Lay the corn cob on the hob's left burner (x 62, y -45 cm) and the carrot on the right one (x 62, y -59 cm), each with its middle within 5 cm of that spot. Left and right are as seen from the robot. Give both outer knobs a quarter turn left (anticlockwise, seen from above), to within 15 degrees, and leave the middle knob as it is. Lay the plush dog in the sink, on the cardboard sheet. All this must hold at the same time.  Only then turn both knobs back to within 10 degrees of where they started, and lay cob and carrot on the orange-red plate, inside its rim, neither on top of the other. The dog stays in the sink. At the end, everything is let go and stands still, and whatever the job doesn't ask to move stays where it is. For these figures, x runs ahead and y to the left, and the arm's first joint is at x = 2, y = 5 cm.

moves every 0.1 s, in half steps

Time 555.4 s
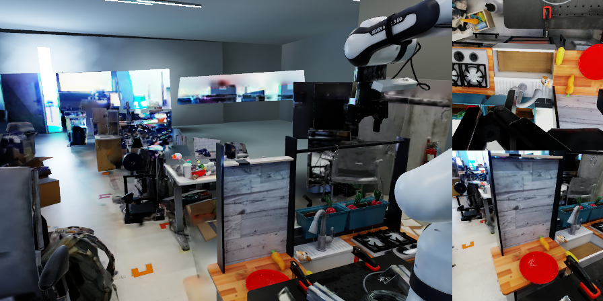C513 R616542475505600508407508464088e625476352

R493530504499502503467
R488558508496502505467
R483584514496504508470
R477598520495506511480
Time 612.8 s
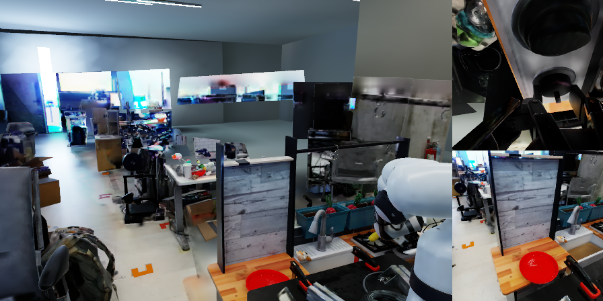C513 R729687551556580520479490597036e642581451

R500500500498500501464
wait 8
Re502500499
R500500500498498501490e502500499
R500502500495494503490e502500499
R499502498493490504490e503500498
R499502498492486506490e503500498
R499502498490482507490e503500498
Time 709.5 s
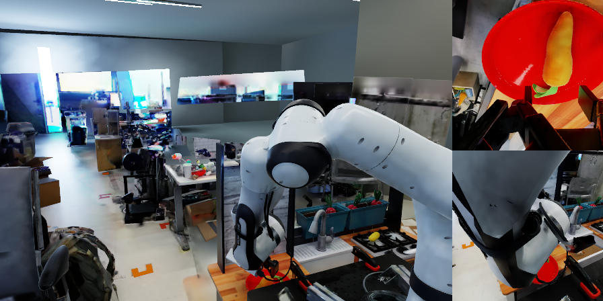C513 R543674486531590530431500572055e540528397

R591474535490502510500
R562484523491502508500
R556484522491500508500
R556484522492498510500
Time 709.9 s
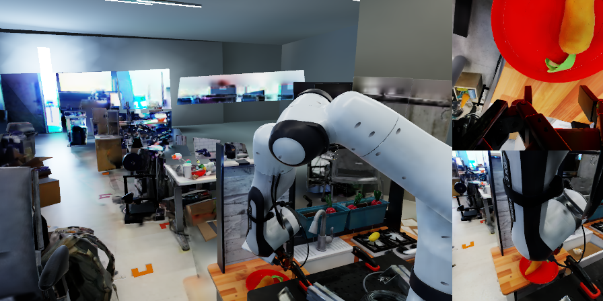C513 R555671491527593526431500573055e546522409

R568484526492498510500
R555486521493500507500
R562484523493500507500
R563484525493500507500
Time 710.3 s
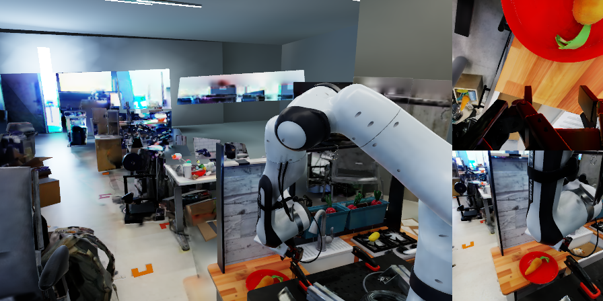C513 R565670495523595523432500573055e554517419

R572486528491498508500
R558490521492498506500
R563490525492498506500
R566490525493498507500
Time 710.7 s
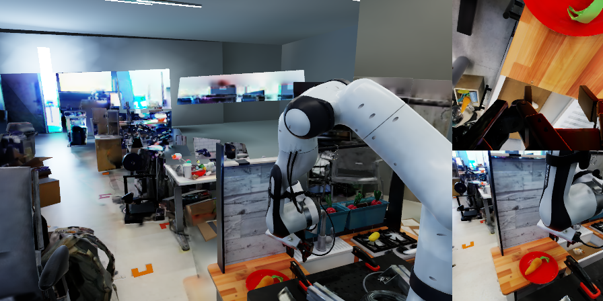C513 R575668500520596519432499573055e563513428

R575490529491498508500
R560494520492498506500
R566492523493498504500
R569494523
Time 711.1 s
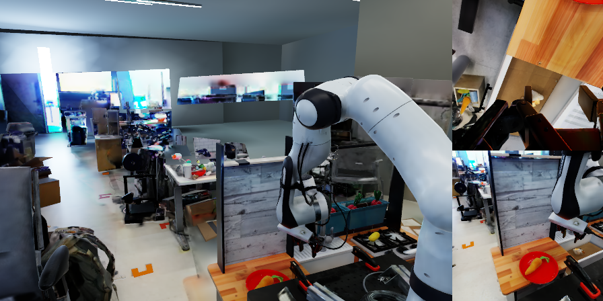C513 R585666505516597516432499573055e573511435

R575498524494498502500
R559500516
R564502519
R567502524
